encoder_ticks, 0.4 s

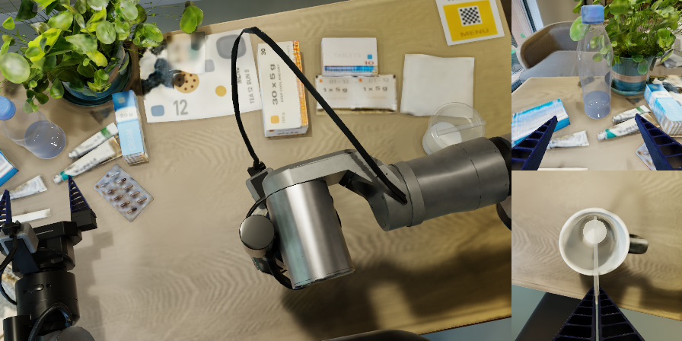R joints -71 -41 70 -122 -70 92 -13, 240 -66 159, 4 1 -100, 32 -95 0, 5. L joints 13 24 -11 -92 63 -17 130, 418 325 99, 98 5 -17, 5 -100 -1, 103. Camera 181 6 1040, 21 -4 -98, -18 -98 0
1237,1585,2845,654,1253,3093,1904,5,2195,2320,1921,1003,2767,1860,3526,103

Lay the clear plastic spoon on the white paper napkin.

1225,1579,2831,628,1238,3108,1923,0,2195,2320,1921,1003,2767,1860,3526,103
